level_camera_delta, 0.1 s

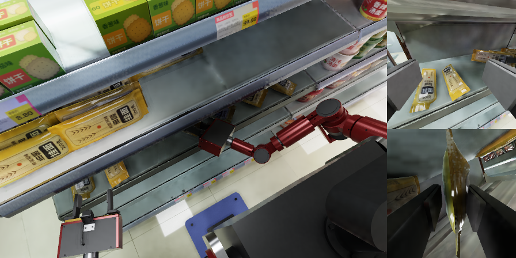R -3 800 384, -88 9 47, -45 -45 -77, 29. L -287 691 102, -16 10 98, 99 4 16, 78. Camera 1173, 0 91 42, 100 0 0

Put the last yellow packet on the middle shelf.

R500505500500500500471 L500500500500500500499
